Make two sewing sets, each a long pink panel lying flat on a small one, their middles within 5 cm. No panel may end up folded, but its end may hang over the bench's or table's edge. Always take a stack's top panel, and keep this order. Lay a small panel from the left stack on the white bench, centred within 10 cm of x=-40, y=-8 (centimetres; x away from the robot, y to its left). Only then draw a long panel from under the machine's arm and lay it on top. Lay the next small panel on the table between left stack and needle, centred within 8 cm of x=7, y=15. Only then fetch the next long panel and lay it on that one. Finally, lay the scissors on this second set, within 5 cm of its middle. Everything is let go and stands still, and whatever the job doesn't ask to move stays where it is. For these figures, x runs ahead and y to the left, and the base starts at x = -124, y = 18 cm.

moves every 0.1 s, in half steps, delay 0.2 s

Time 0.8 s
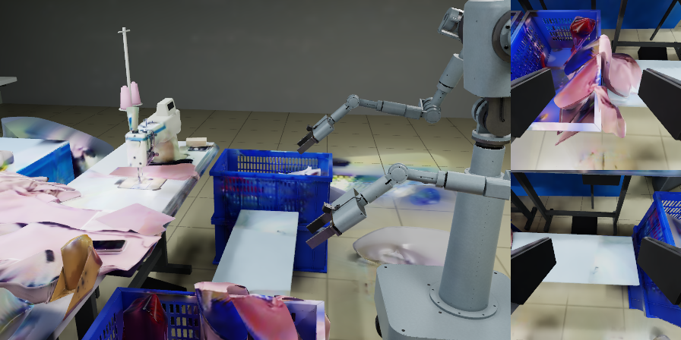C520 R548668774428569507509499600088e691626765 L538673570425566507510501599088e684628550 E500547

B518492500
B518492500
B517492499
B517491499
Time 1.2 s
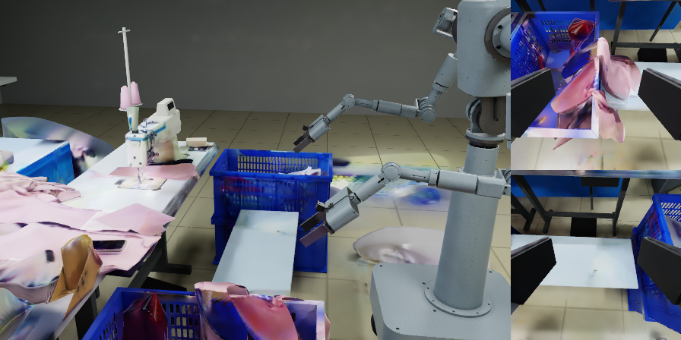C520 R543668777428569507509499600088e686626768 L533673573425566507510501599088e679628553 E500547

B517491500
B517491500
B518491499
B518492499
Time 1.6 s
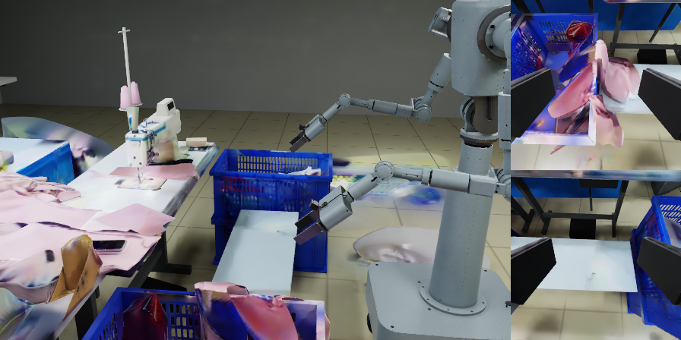C520 R539668779428569507509499600088e683626770 L530673575425566507511501599088e675628555 E500547

B518492500
B517492500
B517492499
B517491499
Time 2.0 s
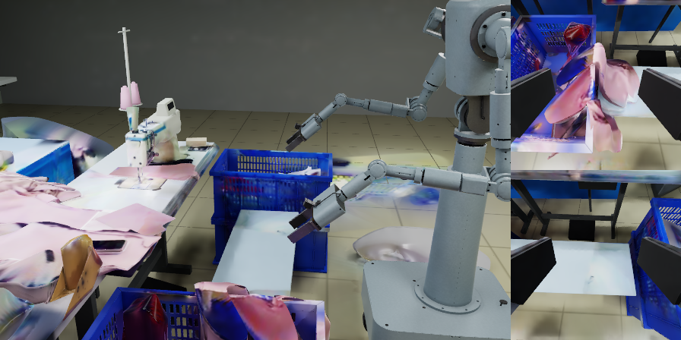C520 R535668782428569507509499600088e678626773 L525673578425566507511501599088e670628558 E500547

B517491500
B518491500
B518492499
B518492499
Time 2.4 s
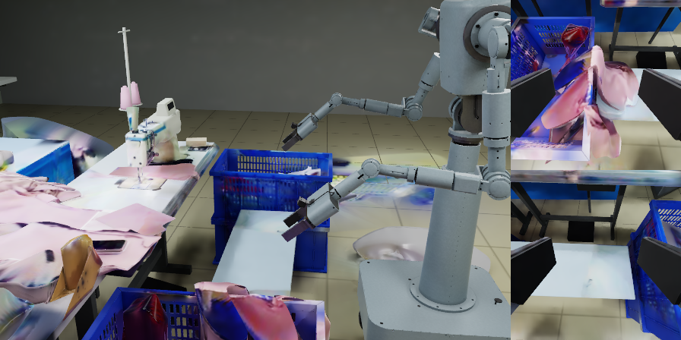C520 R530668784428569507509499600088e674626775 L521673580425566507511501599088e666628560 E500547

B518492499
B517492500
B517491500
B517491499
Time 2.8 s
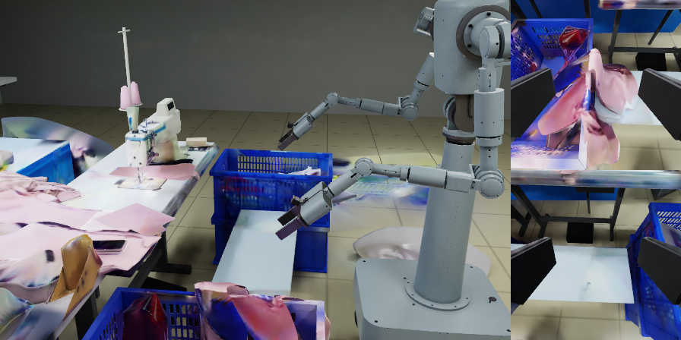C520 R527668787428569507509499600088e670626777 L517673583425566507511501599088e662628562 E500547

B517491499
B518491500
B518492500
B518492499
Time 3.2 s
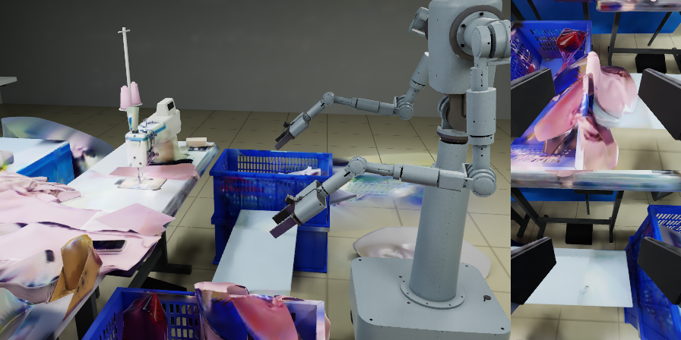C520 R523668789428569507509499600088e666626780 L512673585425566507511501599088e658628565 E500547

B517492500
B517492500
B517491499
B517491499
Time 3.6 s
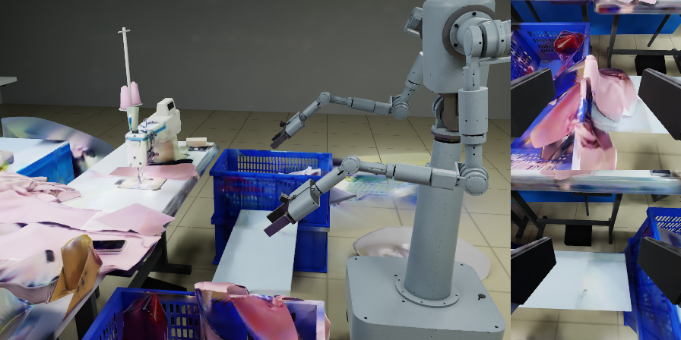C520 R518668792428569507509499600088e662626782 L508673588425566507511501599088e653628567 E500547

B518491500
B518492500
B518492499
B518492500
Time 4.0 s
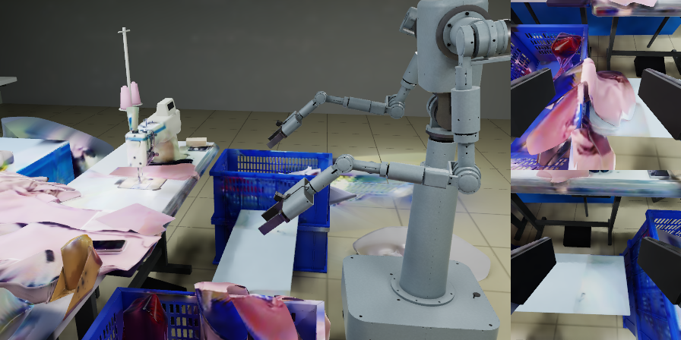C520 R514668795428569507509499600088e658626785 L504673591425566507511501599088e649628570 E500547

B517492500
B517491499
B517491499
B517491499
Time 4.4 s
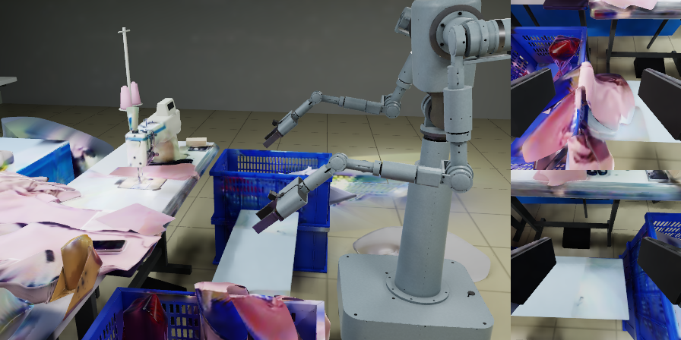C520 R510668797428569507509499600088e653626787 L499673593425566508511501599088e645628572 E500547

B518492500
B518492500
B518492500
B517492499
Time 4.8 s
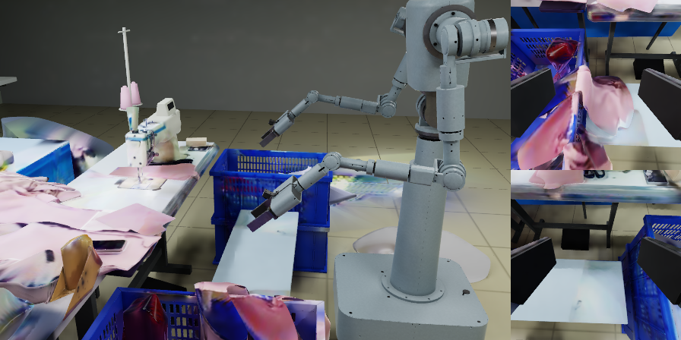C520 R506668800428569507510499600088e649626790 L495673596425566508511501599088e640628575 E500547

B517491499
B517491500
B517491500
B518491499
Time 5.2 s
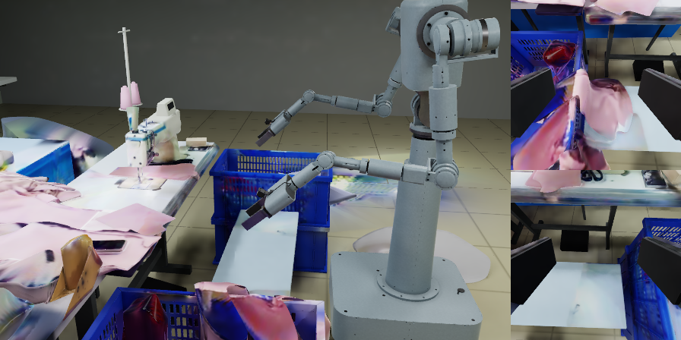C520 R501668803428569507510499600088e645626793 L490673599425566508511501599088e636628578 E500547

B518492499
B518492499
B517492500
B517492500
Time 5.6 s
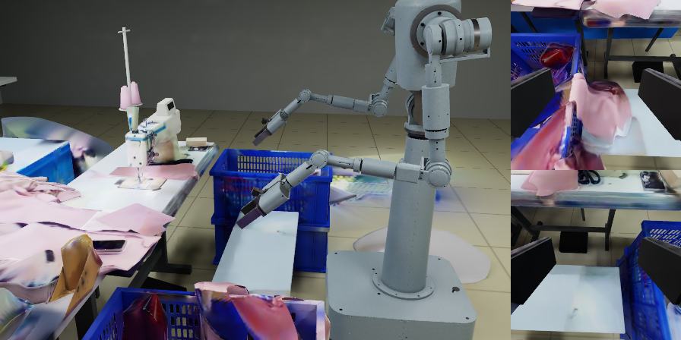C520 R497668805428569507510499600088e640626795 L486673601425566508511501599088e631628580 E500547

B517491499
B517491499
B518491500
B518492500
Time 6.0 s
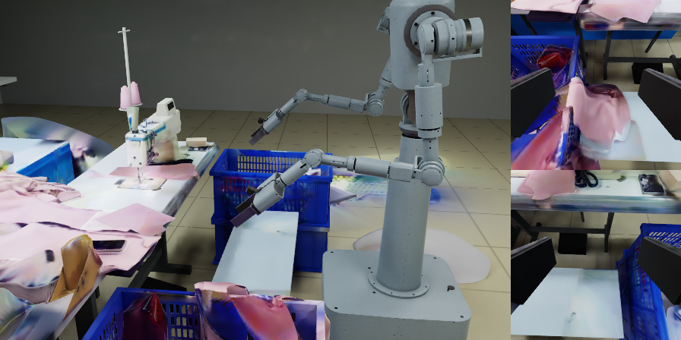C520 R493668808428569507510499600088e636626798 L482673604425566508511501599088e627628583 E500547

B518492500
B517492499
B517492499
B517491500
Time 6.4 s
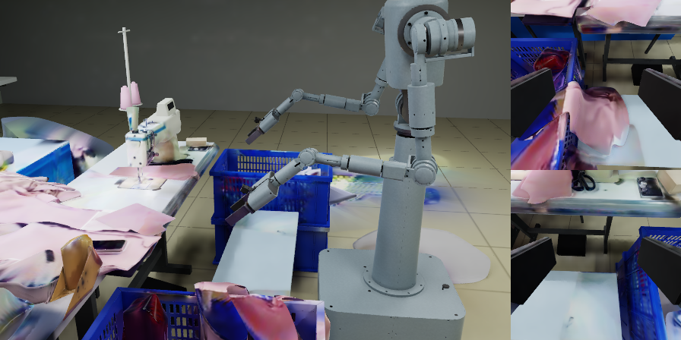C520 R489668810428569507510499600088e633626800 L478673606425566508511501599088e623628585 E500547

B517491500
B518491499
B518492499
B518492500
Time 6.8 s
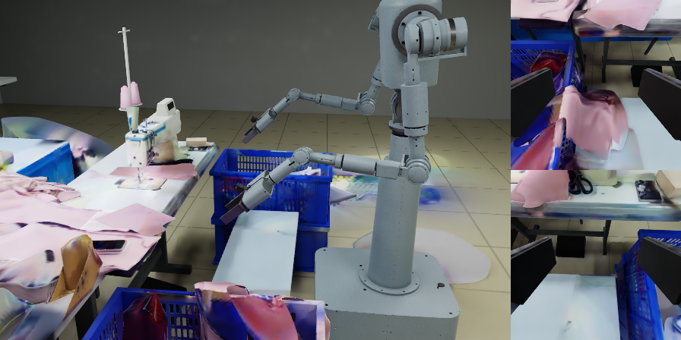C520 R485668813428569507510499600088e628626803 L473673609425566508511501599088e618628588 E500547

B518492500
B517492499
B517491499
B517491500
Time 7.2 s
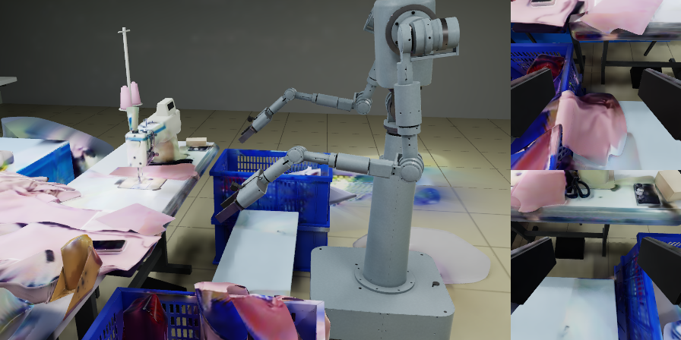C520 R480668816428569508510499600088e624626805 L469673612425566508511501599088e614628590 E500547

B517491500
B518491499
B518492499
B518492500
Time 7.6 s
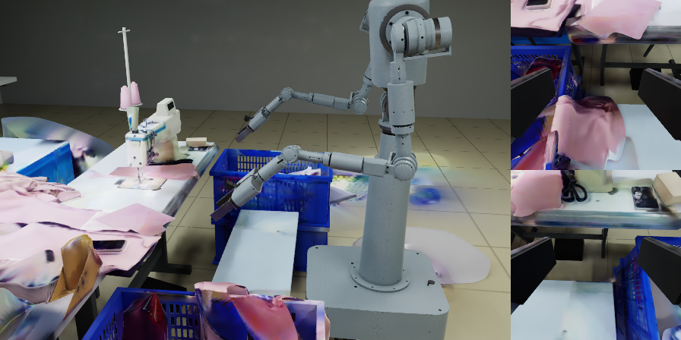C520 R476668818428569508510499599088e620626808 L465673614425566508511501599088e610628593 E500547

B518492500
B517492499
B517491499
B517491500
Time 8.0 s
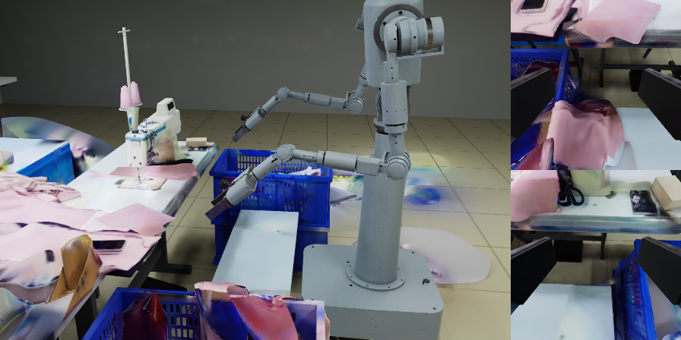C520 R473668821428569508510499599088e616626810 L461673617425566508512501599088e606628595 E500547

B517491500
B518492499
B518492499
B518492500
